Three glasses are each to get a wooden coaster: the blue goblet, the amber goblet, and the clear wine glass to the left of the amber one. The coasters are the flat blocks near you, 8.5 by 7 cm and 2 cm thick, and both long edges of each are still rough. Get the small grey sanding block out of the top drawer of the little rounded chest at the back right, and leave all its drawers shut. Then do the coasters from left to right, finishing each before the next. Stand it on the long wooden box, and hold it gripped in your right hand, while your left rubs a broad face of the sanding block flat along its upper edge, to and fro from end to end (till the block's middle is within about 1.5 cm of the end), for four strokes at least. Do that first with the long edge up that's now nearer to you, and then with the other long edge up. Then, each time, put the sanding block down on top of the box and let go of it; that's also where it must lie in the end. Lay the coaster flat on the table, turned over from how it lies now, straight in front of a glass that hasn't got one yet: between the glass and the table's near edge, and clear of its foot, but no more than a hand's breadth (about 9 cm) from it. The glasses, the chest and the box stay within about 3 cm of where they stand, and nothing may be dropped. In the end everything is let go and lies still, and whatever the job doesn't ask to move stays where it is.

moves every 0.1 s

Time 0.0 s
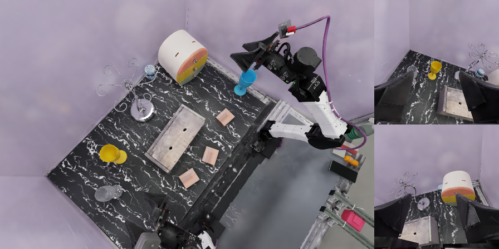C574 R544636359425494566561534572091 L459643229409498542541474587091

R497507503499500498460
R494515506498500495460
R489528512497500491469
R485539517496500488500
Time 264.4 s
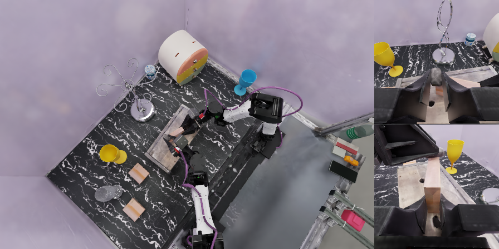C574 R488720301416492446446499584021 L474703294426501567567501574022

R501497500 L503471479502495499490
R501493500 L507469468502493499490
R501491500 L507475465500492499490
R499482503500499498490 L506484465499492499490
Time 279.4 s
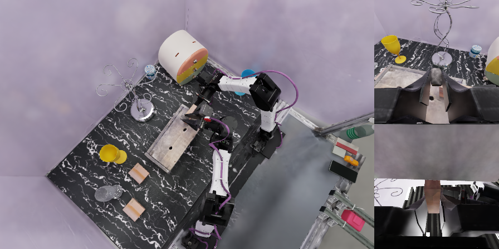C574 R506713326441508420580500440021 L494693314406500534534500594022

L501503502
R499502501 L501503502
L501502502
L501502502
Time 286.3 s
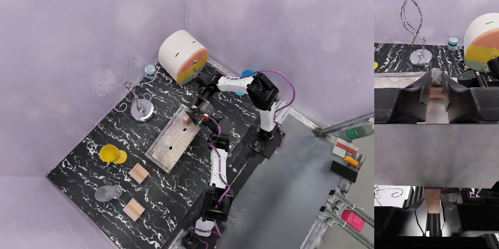C574 R506715326441506419581501441021 L500703327420498561561497580022

R499502500 L528508526497522501490
R499502500 L529509525497522501490
R499502500 L529509523497522501490
R499502500 L528509521498520501490
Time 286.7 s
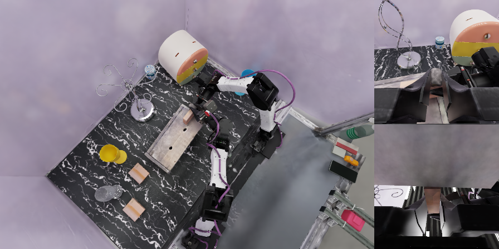C574 R506715326441506419581501441021 L505703333432498573573498568022

R499502500 L527509519498519501490
R499502500 L520520512494514501490
R499502500 L514530506490508502490
R499502500 L509536502488505502490
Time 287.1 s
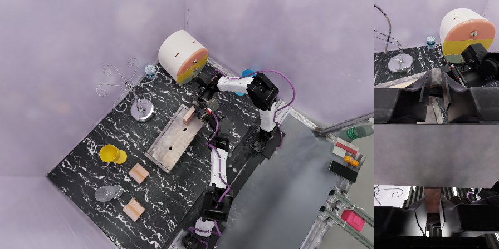C574 R506715326441506419581501441021 L508703336439498579579498561022

R499502500 L509542501486505502490
R499502500 L508546500484505503490
R499502500 L508550500483504503490
R499502500 L508552499482504503490
L508553499482504503490
R499502500 L506554498481503503490
L504556497480502504490
L502558495479501504490
L501559495479501504490
L501559495479501504490
L501558495479501504490
L501558495479501504490
L502558495479501504490
L502558495479501504490
L502558495479501504490
L501558495479501504490
L502558495479501504490
L502537497488500502490
L502516499496500501490
L488513492496492501490
L474511484495485502490
L474511483495484502490
L470511476495479502490
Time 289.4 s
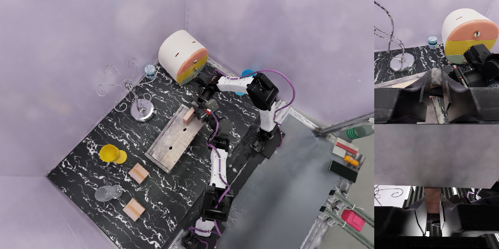C574 R506716327441506419581501441021 L507703335436498577577498564022

L467511471495474501490
L465510467495472501490
L466510464495471501490
L468509463495471501490
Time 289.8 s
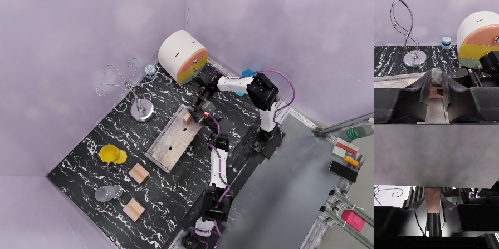C574 R506716327441506419581501441021 L501703328423498563563497577022

L470509462495471501490
L473508462496472500490
L476508462496472500490
L480508466497476500490
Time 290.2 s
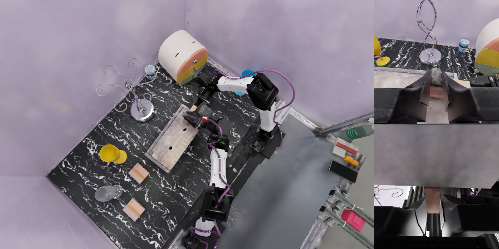C574 R506716327441506419581501441021 L495703320411499545545497589022

L483507469497478500490
L498506490500492499490
L512503509502505499490
L514504514502509500490
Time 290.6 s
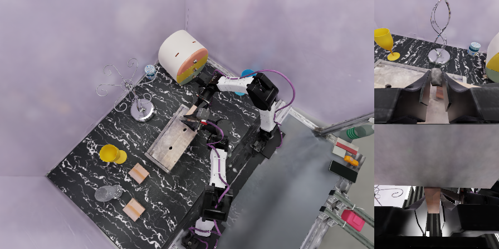C574 R506716327441506419581501441021 L493703316407499537537495593022

L517504523501515500490
L521504530500520501490
L524505533499524502490
L526505534498525502490
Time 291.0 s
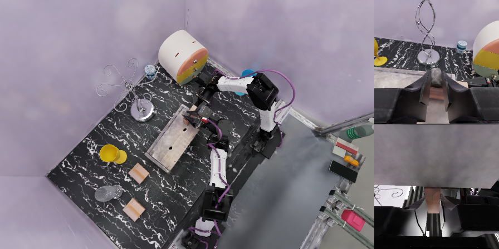C574 R506716327441506419581501441021 L496702323414498551551494586022

L528507532497525502490
L529508531496524502490
L530508529496524502490
L531508527497524502490
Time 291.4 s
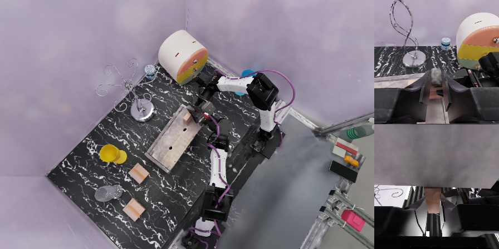C574 R506716327441506419581501441021 L502703330426498568568496574022

L529507524498521501490
L526506520498518501490
L519517513494512501490
L514525507492508502490
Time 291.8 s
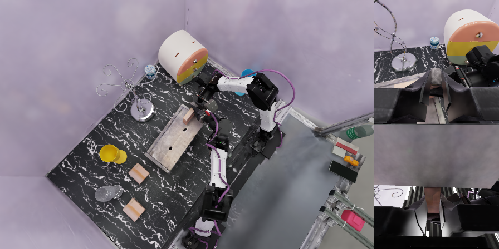C574 R506716327441506419581501441021 L506703334435497576576497565022

L511531505489506502490
L511536504488506502490
L510540504486506502490
L510543504485506503490
L510546503484506503490
L510547503484506503490
L508548502483505503490
L506550500482504503490
L504552499481503504490
L504553499481503504490
L504552499481503504490
L505552499481503504490
L505552499481503504490
L505552499481503504490
L504552499481503504490
L504552499481503504490
L504552499481503504490
L505552499481503504490
L505530501489503502490
L505507504498503501490
L492509495496495501490
L479511487494487502490
L479511487494487502490
L476511480494482502490
L471511473494477501490
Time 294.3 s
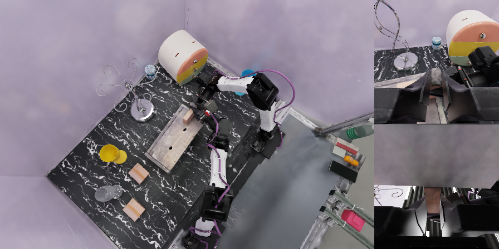C574 R506716327441506419581501441021 L504703333432498573573497568022

L468510468494473501490
L468510465494472501490
L470509463494471501490
L471509462494471501490
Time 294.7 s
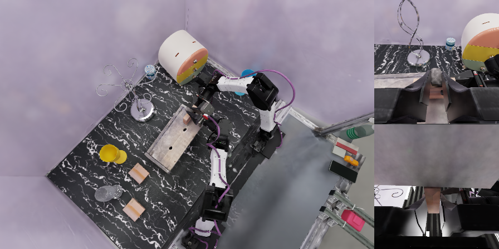C574 R506716327441506419581501441021 L499703326419498559559496581022

L474509462495472500490
L476508462495472500490
L481508466496476500490
L483507469495478500490
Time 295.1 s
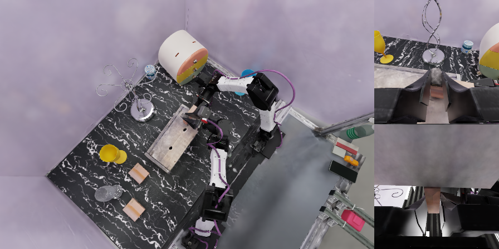C574 R506716327441506419581501441021 L494703318409499541541496591022

L497506489498492500490
L511503509502505499490
L514503514502508500490
L518503523501515500490
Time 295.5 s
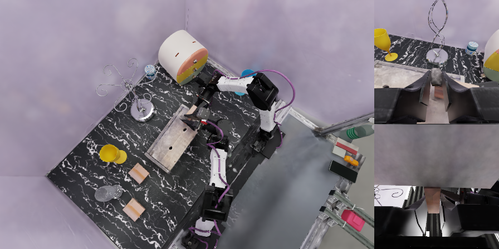C574 R506716327441506419581501441021 L493703317408499539539495592022

L521503529500520501490
L524504534499524501490
L526504534498525502490
L527505532498525502490
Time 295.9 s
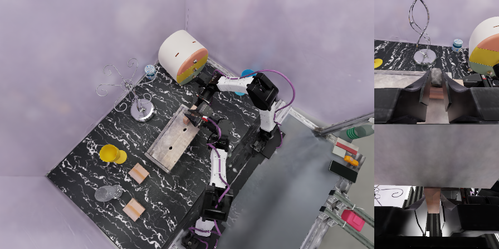C574 R506716327441506419581501441021 L497703324415498553553495585022

L528505531498524502490
L530506529498524502490
L530507527497523502490
L528507523497521501490
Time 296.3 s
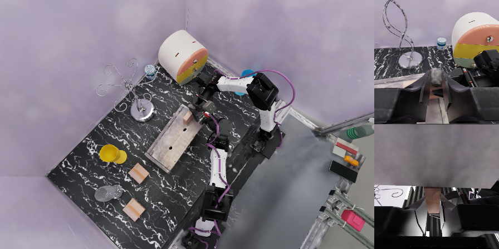C574 R506716327441506419581501441021 L504703332430497571571496570022

L526508520497518501490
L507509506496506502490
L490511496494496502490
L484512492494492502490
